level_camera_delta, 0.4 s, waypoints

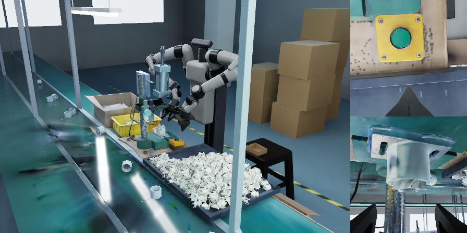R -59 675 1814, -48 69 -55, 75 0 -66, 54. L 43 682 1654, -13 97 22, 88 1 48, 0. Camera 823, 0 34 94, 100 0 0

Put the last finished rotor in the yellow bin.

R494494488499500502501 L502500500500499499500
